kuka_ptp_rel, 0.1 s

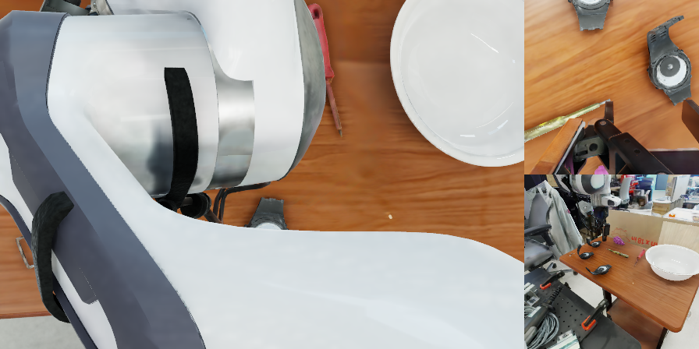R joints 12 32 0 -109 7 142 28, 615 147 62, -1 9 -100, 36 93 8, 67. Camera 445 198 719, 11 -27 -96, -3 -96 27

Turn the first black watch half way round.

PTP_REL {A1 0.40, A2 0.24, A3 0.29, A4 0.54, A5 -1.21, A6 -0.42, A7 -1.65}
GRIP(66.3)
